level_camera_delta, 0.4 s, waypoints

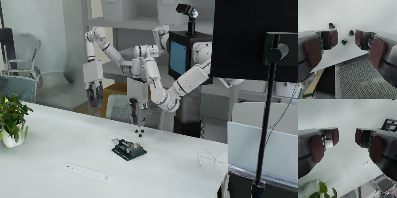R -329 735 1883, 11 90 -42, 68 -38 -63, 51. L -70 818 1803, 0 100 0, -63 0 78, 52. Camera 885, 0 34 94, 100 0 0

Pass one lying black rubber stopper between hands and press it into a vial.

R500481450469554446486 L503533518500500500499
